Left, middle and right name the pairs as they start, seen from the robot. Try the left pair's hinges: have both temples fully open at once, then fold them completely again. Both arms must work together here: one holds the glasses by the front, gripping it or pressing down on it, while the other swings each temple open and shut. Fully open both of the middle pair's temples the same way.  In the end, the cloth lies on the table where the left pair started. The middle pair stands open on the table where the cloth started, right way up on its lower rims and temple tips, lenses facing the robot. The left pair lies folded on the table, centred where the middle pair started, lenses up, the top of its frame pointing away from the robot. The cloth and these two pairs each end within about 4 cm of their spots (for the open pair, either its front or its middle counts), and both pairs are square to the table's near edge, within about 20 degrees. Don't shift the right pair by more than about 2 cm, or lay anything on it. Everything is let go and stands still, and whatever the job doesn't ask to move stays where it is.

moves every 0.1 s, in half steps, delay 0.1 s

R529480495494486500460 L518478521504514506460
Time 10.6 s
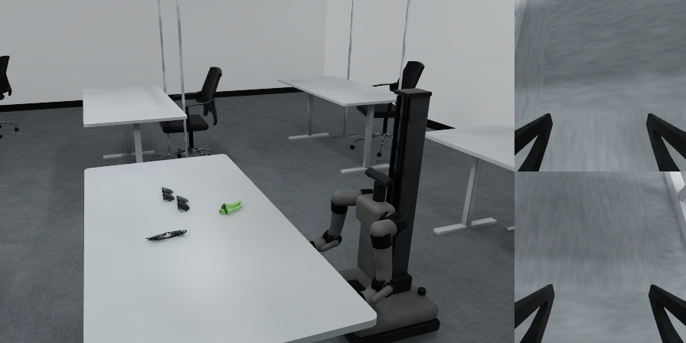C520 R486851774424565490469478592089e602799801 L537856638437569464469520593089e643800687

R561466487489470501460 L537458546508530509460
R584466491490464499461 L553452554508536507463
R592482498491464495481 L562466553509536505483
R588474496489464496500 L560462554508536507500
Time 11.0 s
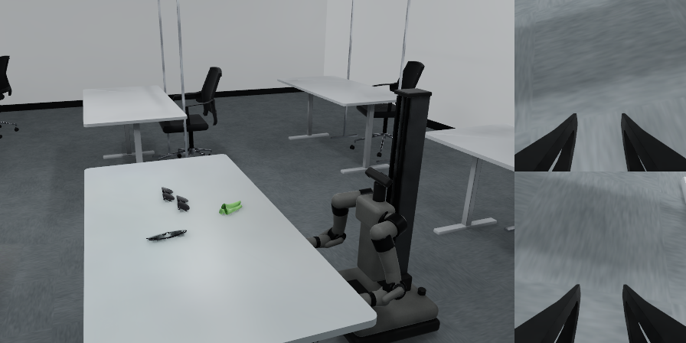C520 R496842770427561469451485586037e611800812 L542846646426564481486513598039e656800684

R582466494488464498500 L555456555508536507500
R582466490487464500500 L552454558509536510500
R584470489488464498500 L549454559509536510500
R586470489488464498500 L551456562509538510500
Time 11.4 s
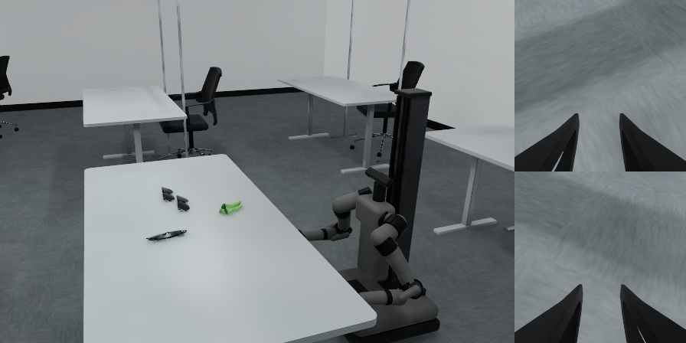C520 R511832768437556446431492572035e622797825 L552835656419559503509507599038e673797680

R585466487488464498500 L550454564509538510500
R586468485488464498500 L551454562509536510500
R586466485488464498500 L552454564511538510500
R585466487488464498500 L552454564509538510500
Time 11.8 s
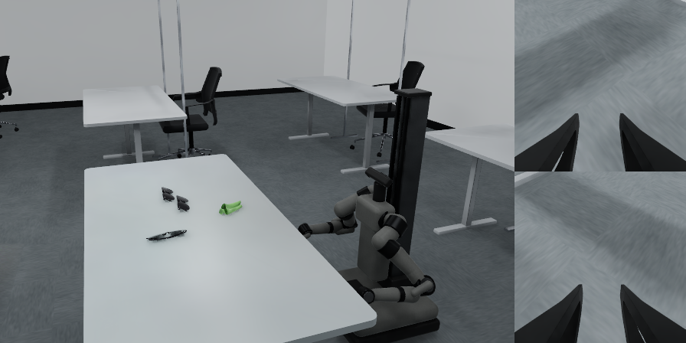C520 R526823765453550427415496553035e631793834 L561824667419551528533502594038e685793679

R583466486485464499500e539474528 L550454564509536510500e546472497
R554484491492478497500e523480520 L531474545507524504500e527480495
R524504498499492496500 L512498519503510499500
R507508498 L504504508
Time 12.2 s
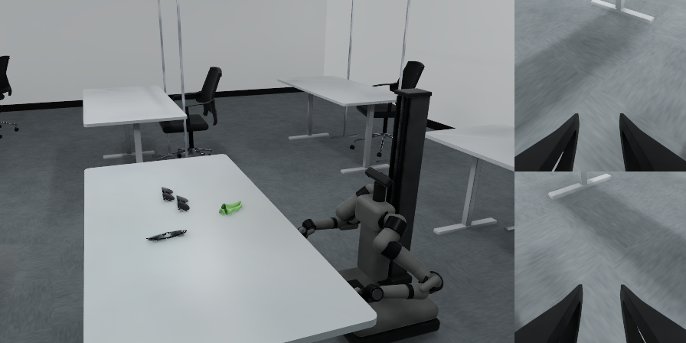C520 R537816764467544416407498536035e637789838 L568817675423545544550500587038e692789679

R506508500 L502504505
R504506501 L502504505
R504508499 L502504505
R504508499 L502502505
R504506501 L501502503
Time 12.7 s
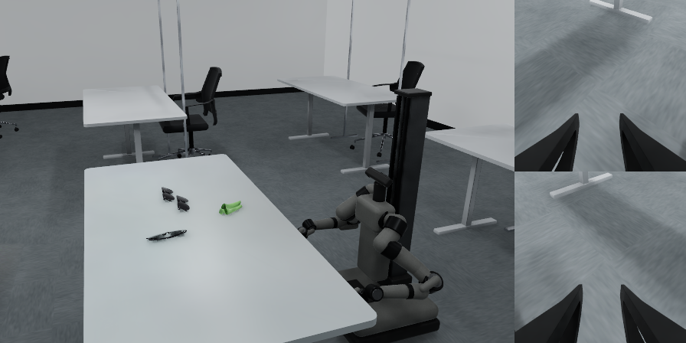C520 R538816763468544416406499535035e637789838 L568817675423545545551500586038e692789679

R502504501
hold
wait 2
R500486500e503486499 L500486500e501486503
R500472500e503472499 L500472500e501472503
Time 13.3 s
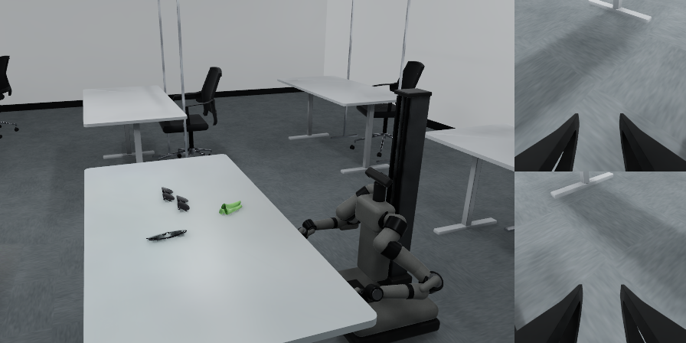C520 R538817763468545416406500535035e637788838 L568817675423545546551500586038e692789679

R499460502e503462499 L500460500e502462501
R497456501e502458501 L500456500e502458501
R498456499e503456499 L500456500e501456503
R498452499e503452497 L499454497e501452504
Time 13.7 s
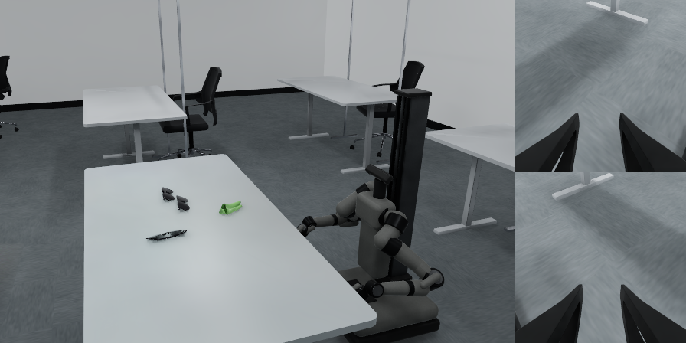C520 R539812763469545416406501535035e637784839 L569811676424545546552500585038e692784678

R496450501e503452497 L499452497e501454504
R495450502e503456499 L499454496e501456503
R495452502e503458499 L499454497e501458503
R496454501e503456497 L499458496e501456504
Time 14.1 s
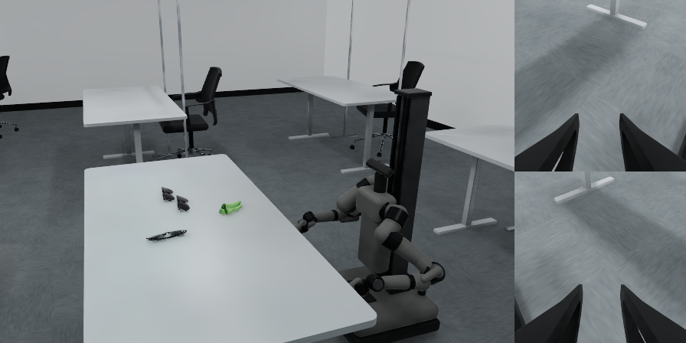C520 R539805763469545416406501535035e637776839 L569804676424545547552499585038e692776678

R498452499e503452497 L499454497e500452506
R497450501e503452497 L499452497e499454504
R495452502e503456499 L498452495e499456502
R495454502e503458499 L497454497e499458502
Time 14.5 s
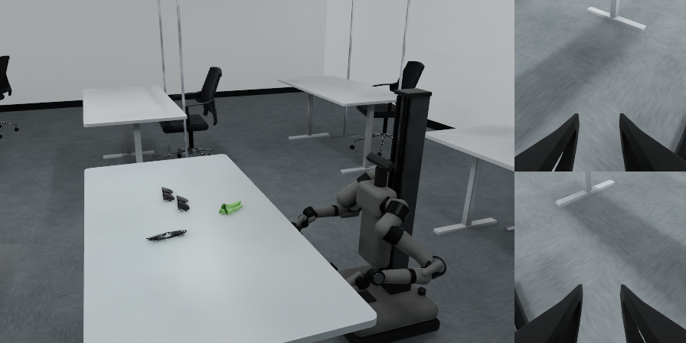C520 R539797763469545416406501535035e637769839 L569797676424546547552500585038e692769678

R495456502e503456497 L498458495e501456504
R497452501e504452495 L499454496e500452506
R497450501e503452497 L499450497e501452504
R496452501e503456497 L498452495e501456504
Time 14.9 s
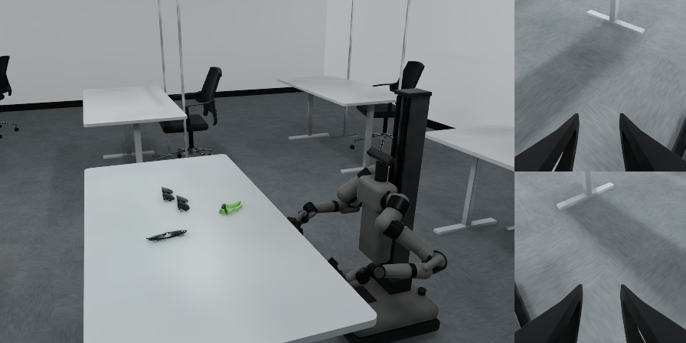C520 R539791763469546416406500535035e637762839 L569790677424546546552500585038e692762678

R496454501e503458499 L498454495e499458502
R495454502e503458499 L498456495e501458503
R495454502e503456497 L498456495e501456504
R497452501e504452495 L499454496e501452504
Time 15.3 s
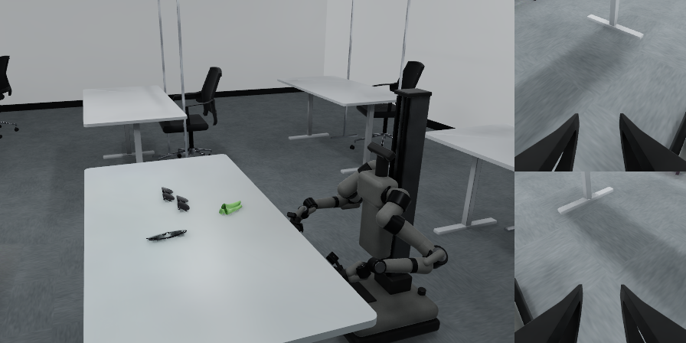C520 R539784763469545416406501535035e637756839 L569783676424545547552499585038e692756678

R497450501e503454497 L499452497e501452504
R496452501e503456497 L498454495e501456504
R496454501e503458499 L498454495e499458502
R496454501e503458499 L498454495e501458503
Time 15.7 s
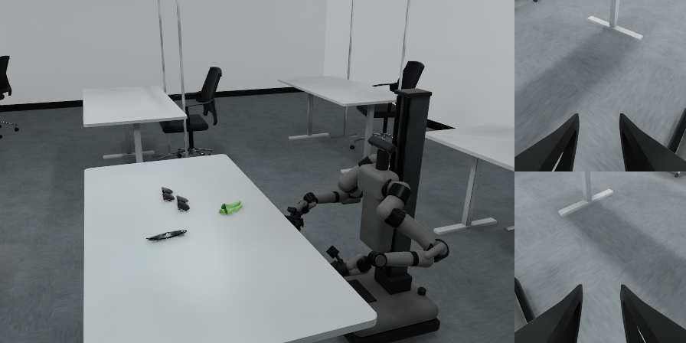C520 R539777763469545416406501535035e637748839 L569776677424546547552499585038e692748678

R495454502e503456497 L498456495e501458504
R497450501e503452497 L498454495e501452504
R496450501e503454499 L499450497e501454504
R496452501e503456499 L498452495e501456503
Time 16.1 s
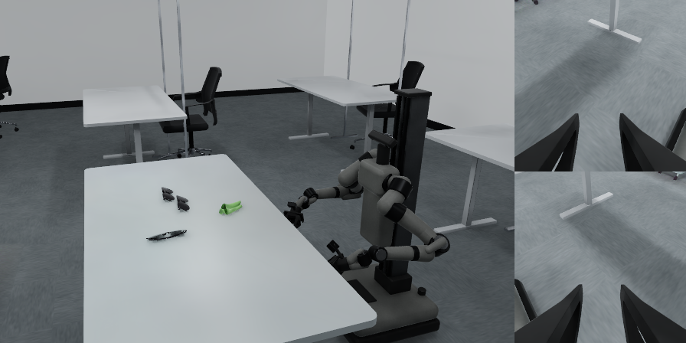C520 R539770763469546416406500535035e637741839 L569769677424546546552500585038e692741678

R496454501e503458499 L498454495e501458503
R495454502e503458499 L498454495e501458503
R495454502e503456497 L498456493e501456504
R497450501e504452495 L498454495e501452504
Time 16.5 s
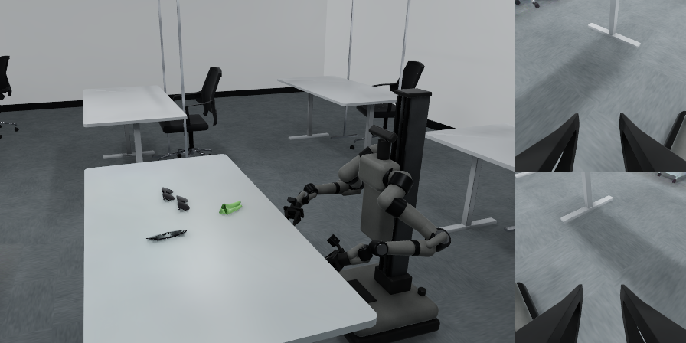C520 R539763763469545416406501535035e637735839 L569763676424545547552499585038e692735678

R498450499e503454497 L499452497e501452504
R496452501e503456497 L499454496e501456504
R496454501e503458499 L498454493e501458503
R496452501e503458499 L498452493e499458502
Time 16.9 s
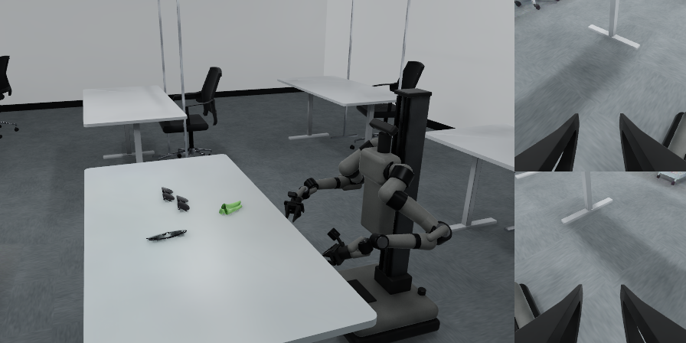C520 R539756763469545416406501535035e637727839 L569755677424546547552499585038e692727678

R496454501e503456497 L498456495e501456504
R498452499e503452497 L499454497e500452506
R496450501e503452497 L497452497e499454504
R495450502e503456499 L498452495e499456502
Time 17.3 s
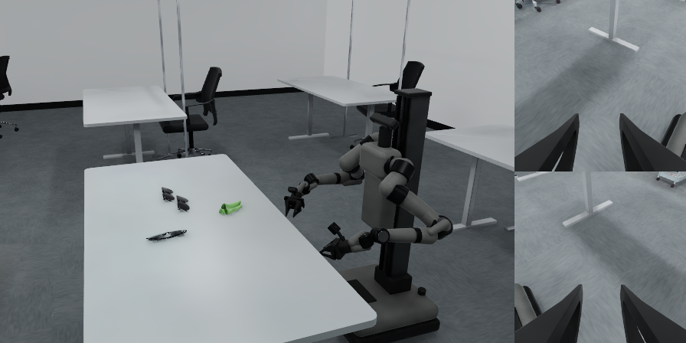C520 R539749763469546416406501535035e637720839 L569748677424546546552500585038e692720678

R495452502e503458499 L498454495e501458503
R496454501e503458497 L498456495e501456504
R498452499e504452495 L499454496e501452504
R496450501e503454497 L499452497e501454504
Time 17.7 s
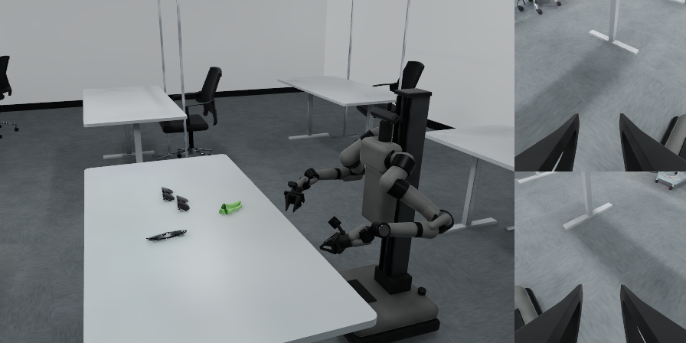C520 R539742763469546416406501535035e637713839 L569742677424546546552500585038e692713678

R495452502e503456499 L498452495e501456503
R495454502e503458499 L498452495e499458502
R495454502e503458499 L498454495e499458502
R495454502e503456497 L498456495e501456504
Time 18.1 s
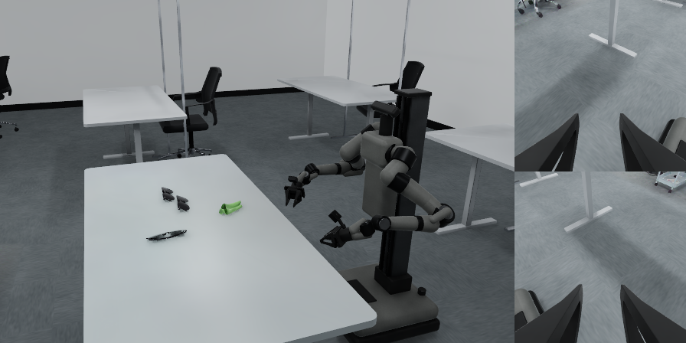C520 R539735763469545416406501535035e637706839 L569734677424545547552499585038e692706678

R497452501e504452495 L498454495e500452506
R497450501e503452497 L499452497e501452504
R496452501e503456499 L498452495e501456504
R496454501e503458499 L498454495e501458503
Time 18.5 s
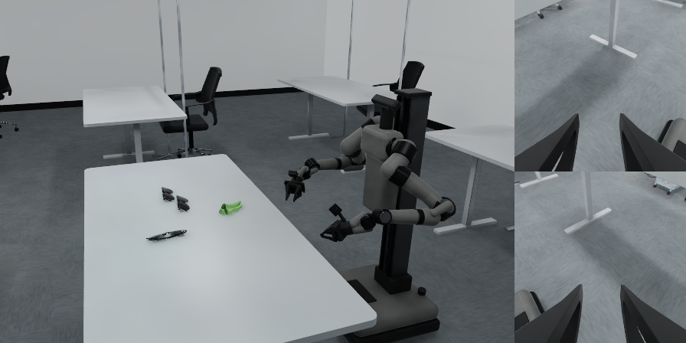C520 R539727763469546416406500535035e637699839 L569727677424546546552500585038e692699678

R496454501e503458499 L498454495e501458503
R495454502e503458499 L498454495e501458503
R495454502e503458499 L498454495e501458503
R495466502e503470499 L498468495e501470503
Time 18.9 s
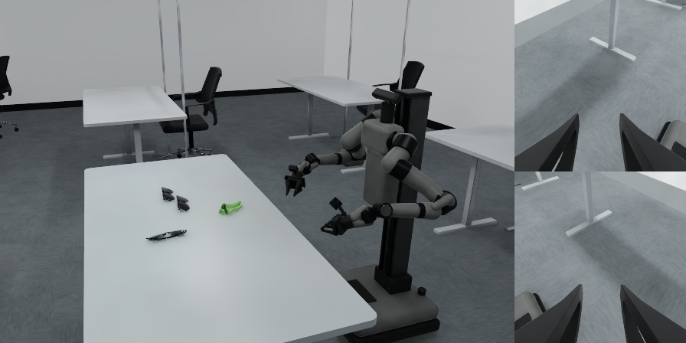C520 R539721763469546416406501535035e637692839 L569720677424546546552500585038e692692678

R495478502e503484499 L499482496e501484503
R495488502e503494499 L499492497e501494503
R496494501e503498499 L499496496e501496503
R496494501e503498499 L499496496e501498503
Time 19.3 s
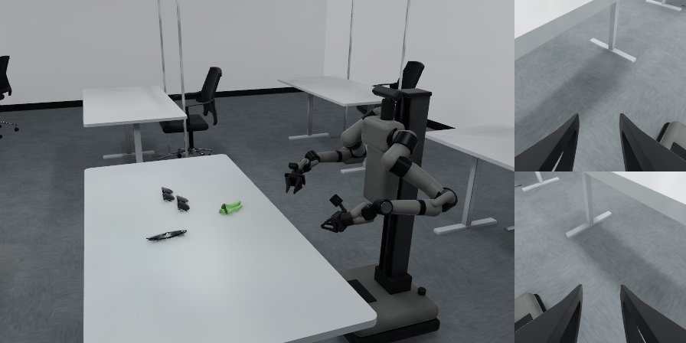C520 R539718763469545416406501535035e637689839 L569718676424546546552500586038e692689679

R496494501e503498499 L499496496e501498503
R497494501 L499496497
R497496501
R497496501
R497496501
hold
R500484500e503486499 L500484500e501484503
R500470500e503472499 L500470500e502470501
R500460500e500460500 L499460502e500460500
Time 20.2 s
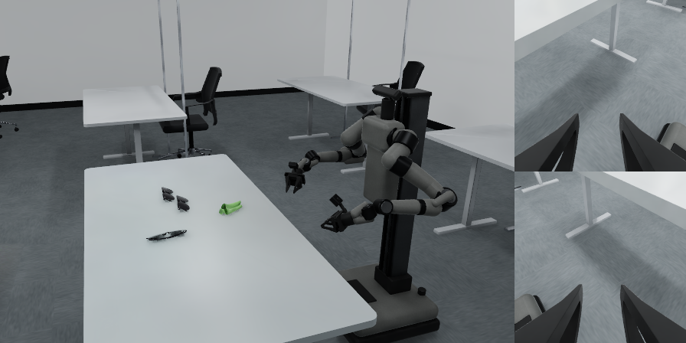C520 R539716763469545416406500535035e637688838 L569716676424545546551499586038e692688679

R501460496e500454500 L500460500e499456502
R503460497e501450498 L499456502e499450502
R503458499e503452499 L501454504e499452502
R500458500e502454501 L501456503e502454501
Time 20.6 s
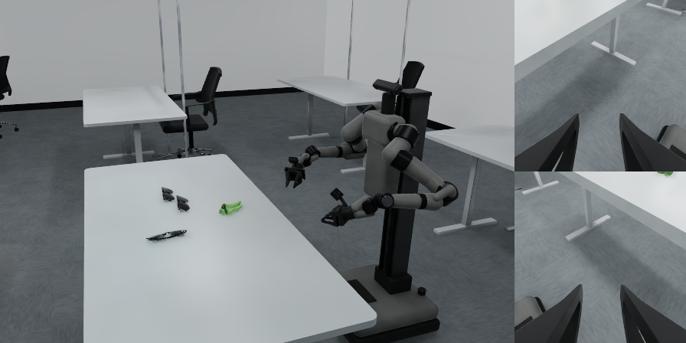C520 R539709763469545416406500535035e637682838 L569709676423545546551499586038e692682679

R500458500e500456500 L501458503e502456501
R502458501e502456501 L499458502e500456500
R502460501e502456501 L499458502e500456500
R501460498e500456500 L499458502e500456500
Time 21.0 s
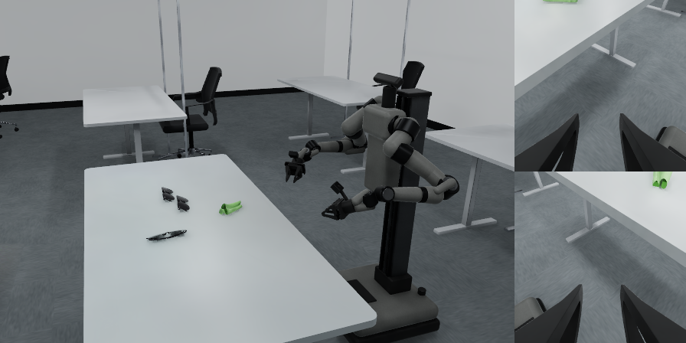C520 R539702763468545416406500535035e637674838 L569702676423545546551499586038e692675679

R501458498e500456500 L501458503e502456501
R500458500e502456501 L501458503e502456501
R500458500e502456501 L499458502e500456500
R502460501e502456501 L499456502e500456500
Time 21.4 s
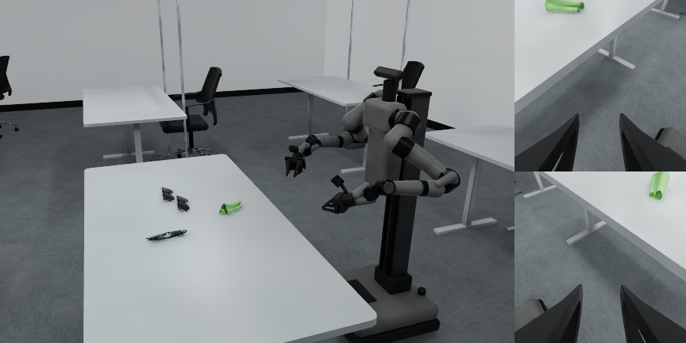C520 R539695763468545416406500535035e637667838 L569695676423545546551499586038e692668679

R502460501e502456501 L499458502e502456501
R500460500e500456500 L502458501e502456501
R500458500e499456502 L502458501e502456501
R502460501e499456502 L500458500e500456500
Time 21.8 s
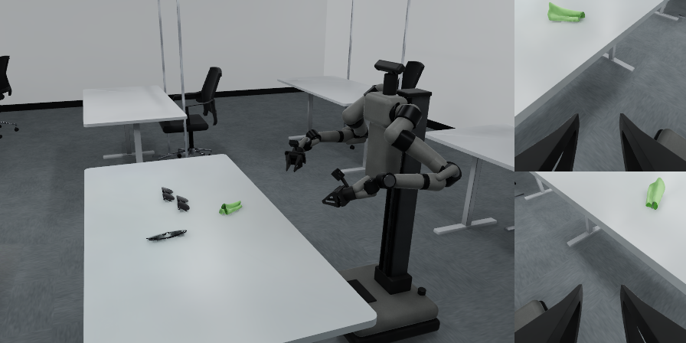C520 R538688764468545416406500535035e637660838 L569688676423545546551499586038e692661679

R503462499e503456499 L500460500e500456500
R503464497e501456498 L501462503e499456502
R503476497e500470500 L501476504e502470501
R503490499e501484498 L501490504e499484502
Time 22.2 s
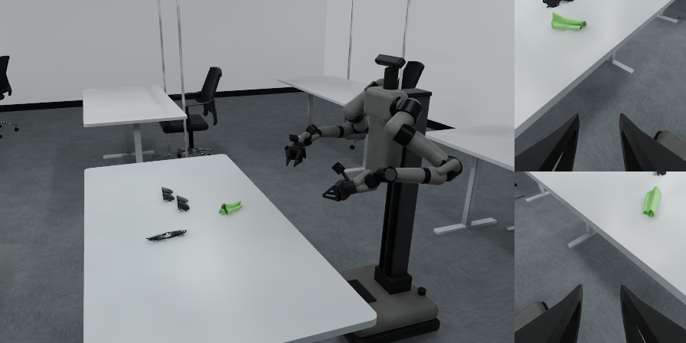C520 R538682764468545416406500535035e637655839 L569682676423545546551499586038e692655679

R503496497e501490498 L501496503e499490502
R503498497e503490499 L501498503e499490502
R503498497e503490499 L499496502e499490502
R503498497 L499496502
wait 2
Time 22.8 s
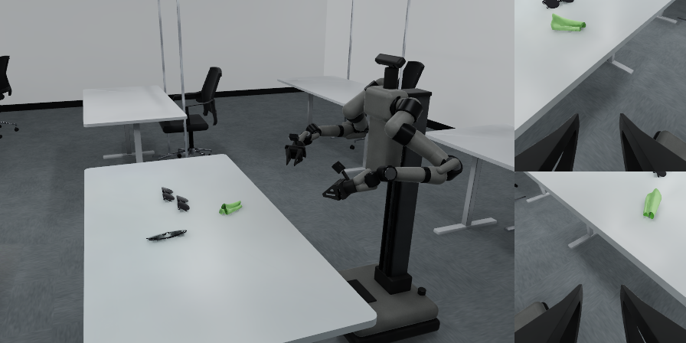C520 R539681763469545416406500535035e637654839 L569682676423545546551499586038e692654679

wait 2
B505499500
B510499500
B514499500
B518498500
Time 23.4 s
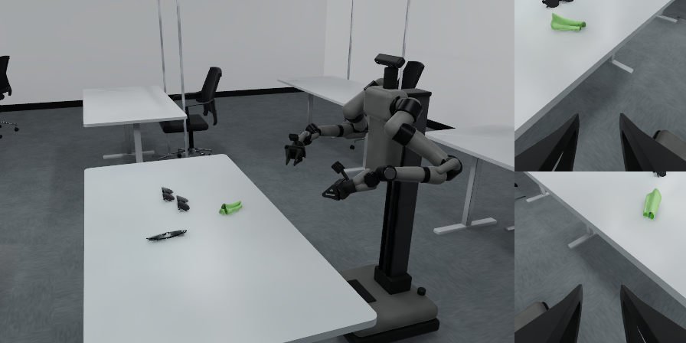C520 R537681763469545416406500535035e635654838 L567682676424545546551499586038e690654678

B519498500
B519498500
B519498500
B519498500
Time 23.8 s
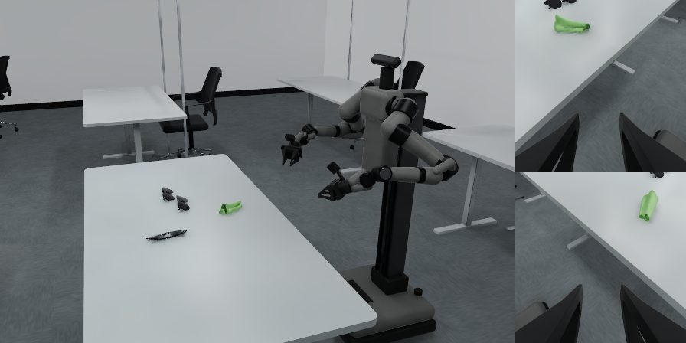C520 R533681762469545416406500535035e631654837 L563682674424545546551499586038e686654677

B519498500
B519498500
B519498500
B519498500
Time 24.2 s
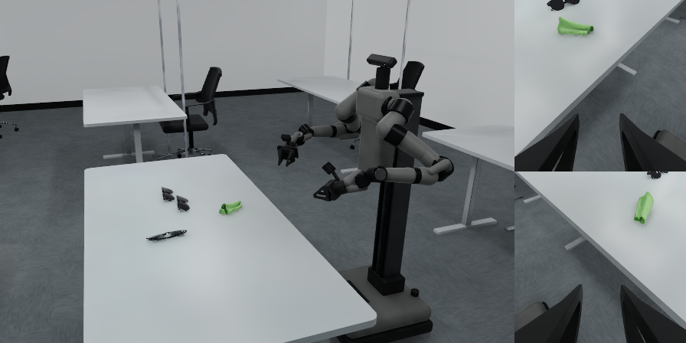C520 R528681761469545416406500535035e626654836 L558682673424545546551499586038e681654676

B519498500
B519498500
B519498500
B519498500
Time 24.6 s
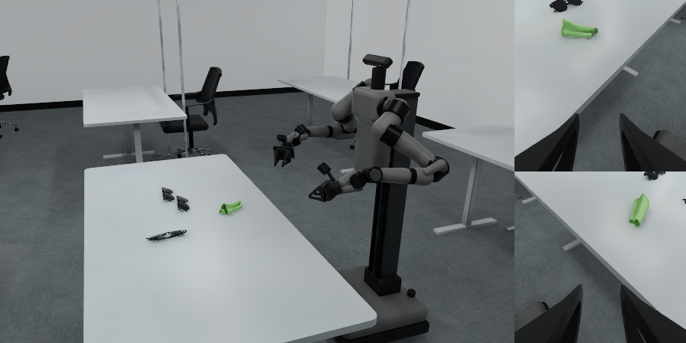C520 R523681759469545416406500535035e621654835 L553682672424545546551499586038e677654674

B519498500
B519498500
B519498500
B519498500
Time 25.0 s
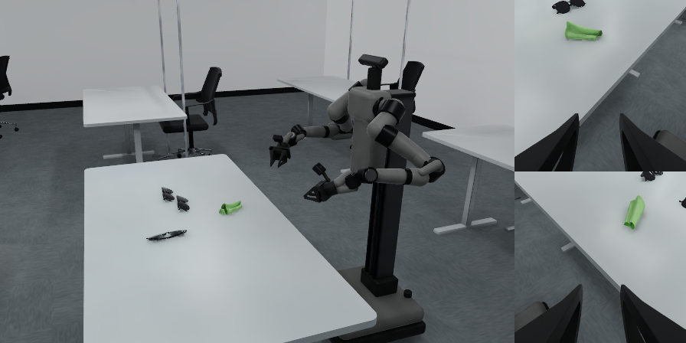C520 R518681758469545416406500535035e617654833 L548682671424545546551499586038e672654673

B519498500
B519498500
B519498500
B519498500
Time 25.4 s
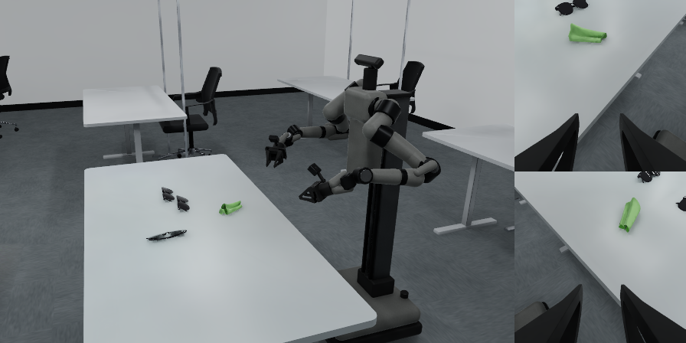C520 R514681757469545416406500535035e612654832 L544682669424545546551499586038e667654672

B519498500
B519498500
B519498500
B519498500
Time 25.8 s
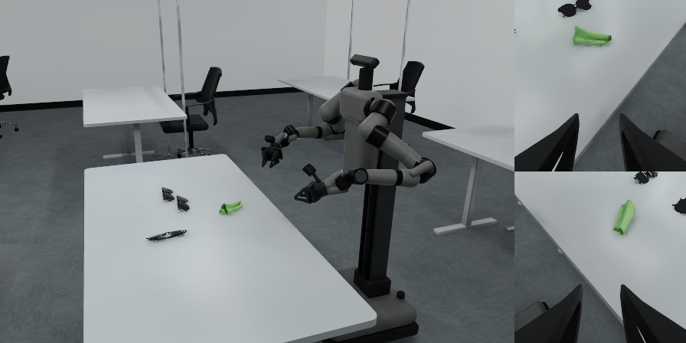C520 R509681755469545416406500535035e607654831 L539682668424545546551499586038e662654670

B519498500
B519498500
B519498500
B519498500
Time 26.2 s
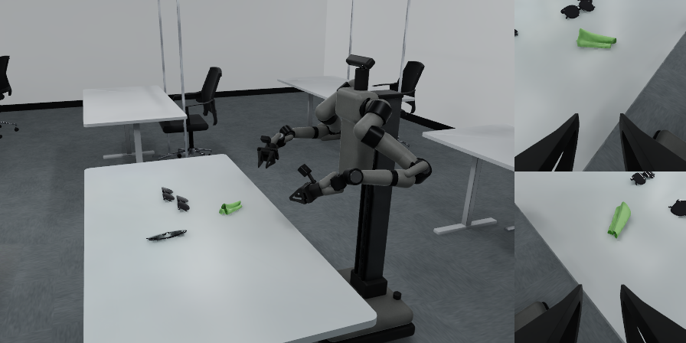C520 R504681754469545416406500535035e602654829 L534682667424545546551499586038e657654669

B519498500
B519498500
B519498500
B519498500
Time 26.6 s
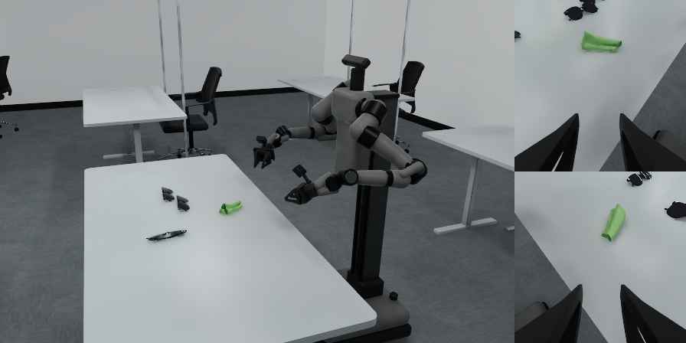C520 R499681753469545416406500535035e597654828 L529682665424545546551499586038e652654668

B519498500
B519498500
B519498500
B519498500
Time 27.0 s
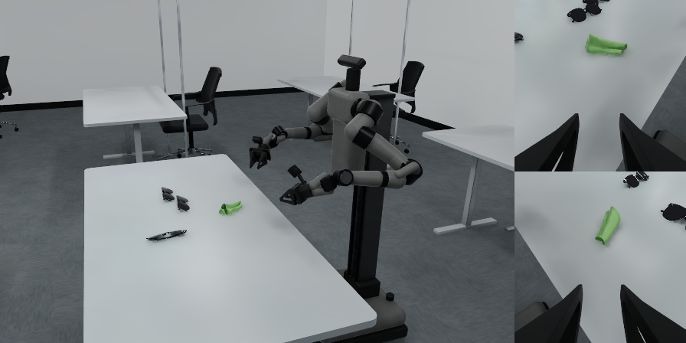C520 R494681751469545416406500535035e592654827 L524682664424545546551499586038e647654666

B519498500
B519497500
B519497500
B519498500
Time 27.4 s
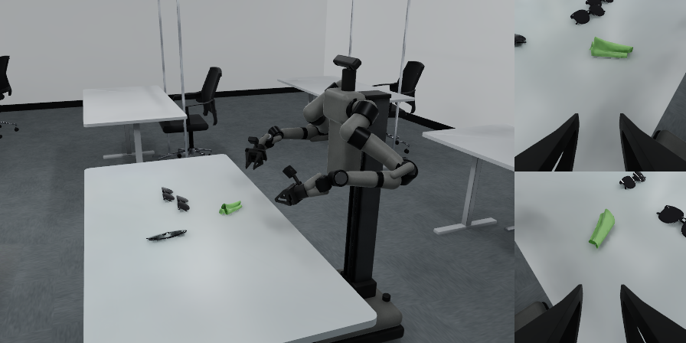C520 R489681750469545416406500535035e587654826 L519682663424545546551499586038e642654665

B519498500
B519498500
B519498500
B519498500
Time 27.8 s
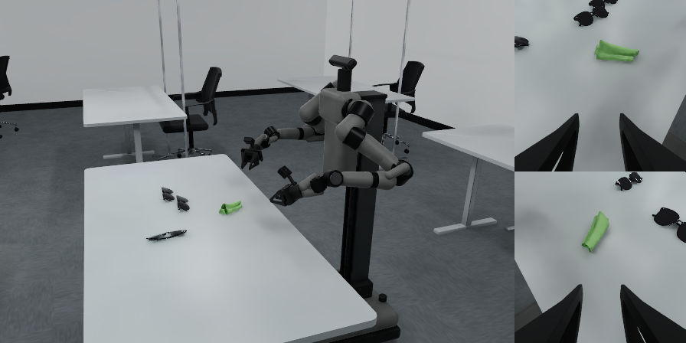C520 R484681749469545416406500535035e582654824 L514682662424545546551499586038e638654664

B519498500
B519498500
B519498500
B519498500
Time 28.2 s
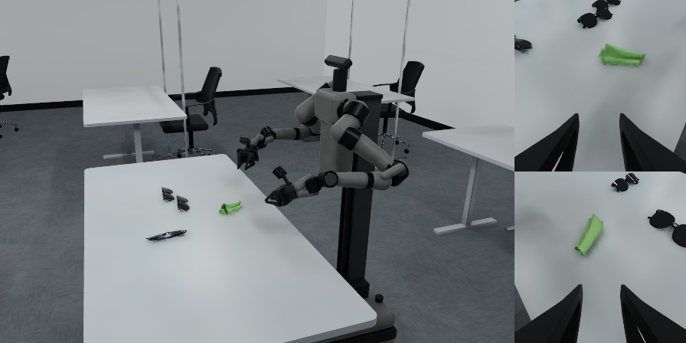C520 R479681748469545416406500535035e578654823 L509682660424545546551499586038e633654663

B519498500
B519498500
B519498500
B519498500
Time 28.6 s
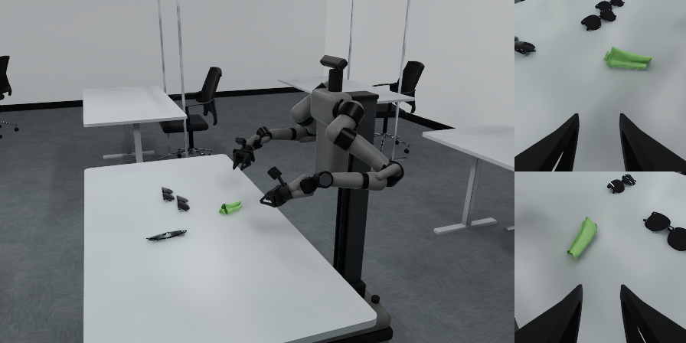C520 R475681746469545416406500535035e573654822 L505682659424545546551499586038e628654661

B519498500
B519498500
B519498500
B520498500
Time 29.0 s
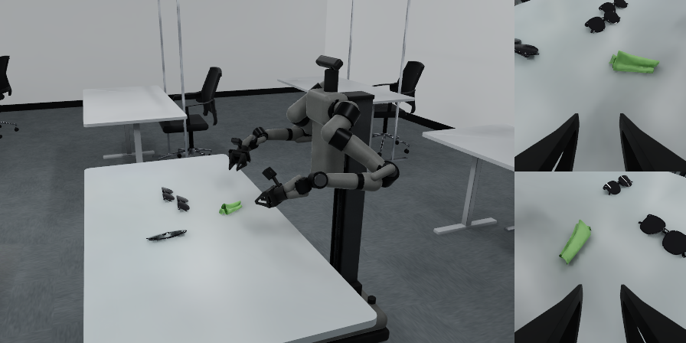C520 R470681745469545416406500535035e568654821 L500682658424545546551499586038e623654660

B520498500
B519498500
B519498500
B519498500
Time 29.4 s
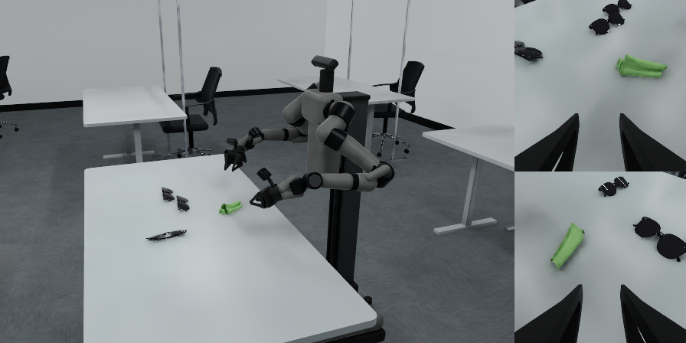C520 R465681744469545416406500535035e563654819 L495682656424545546551499586038e618654659

B519498500
B519498500
B519498500
B519498500
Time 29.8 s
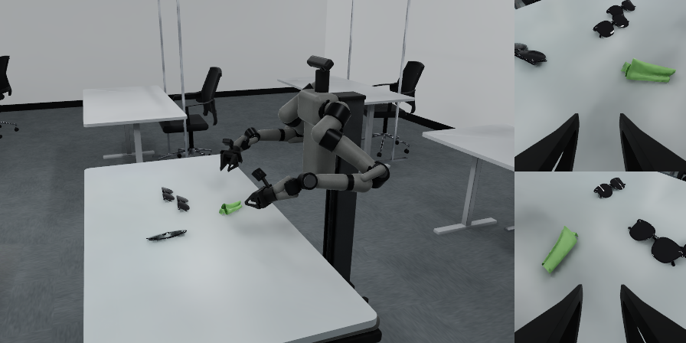C520 R460681742469545416406500535035e558654818 L490682655424545546551499586038e613654657

B519498500
B519498500
B519498500
B519498500
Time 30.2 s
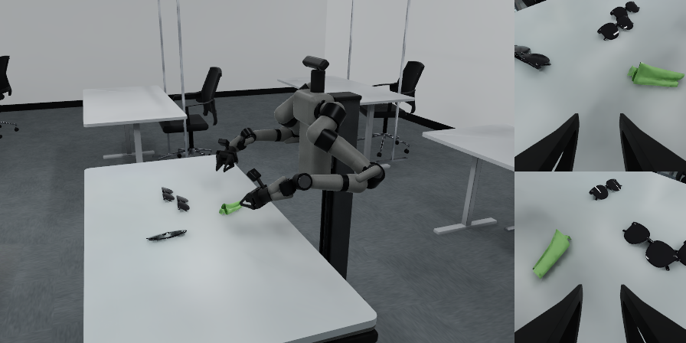C520 R455681741469545416406500535035e553654817 L485682654424545546551499586038e608654656

B519498500
B519498500
B519497500
B519497500
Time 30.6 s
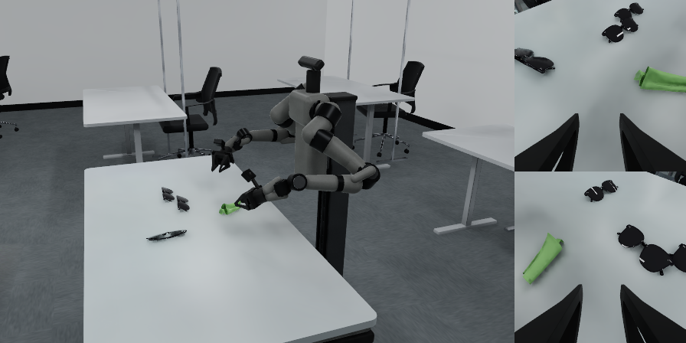C520 R450681740469545416406500535035e548654815 L480682652424545546551499586038e603654655

B519498500
B519498500
B519498500
B519498500
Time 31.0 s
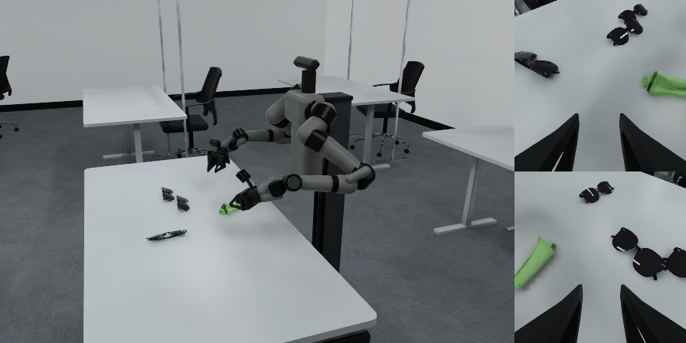C520 R445681739469545416406500535035e543654814 L475682651424545546551499586038e598654654

B519498500
B519498500
B519498500
B519498500
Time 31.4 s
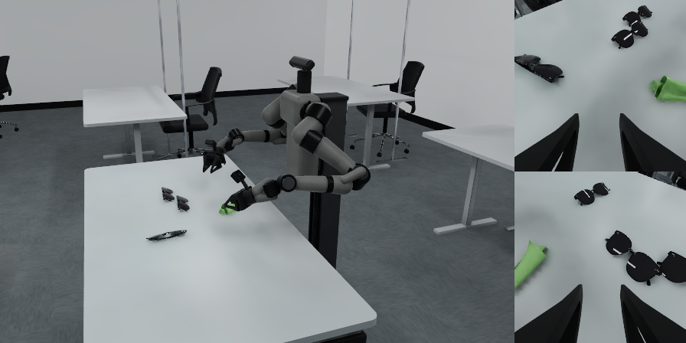C520 R440681737469545416406500535035e538654813 L470682650424545546551499586038e593654652

B519498500
B519498500
B519498500
B519498500
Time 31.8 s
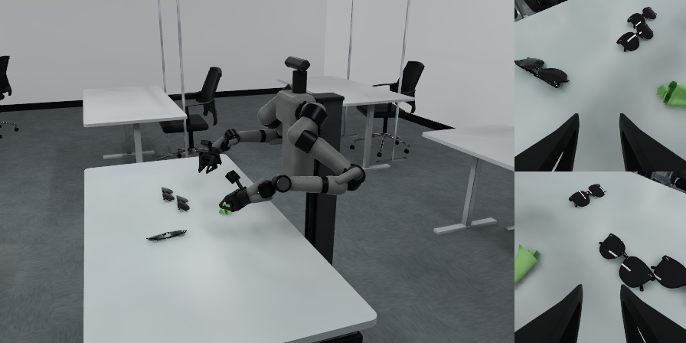C520 R435681736469545416406500535035e534654812 L465682649424545546551499586038e589654651

B519498500
B519498500
B519498500
B519498500
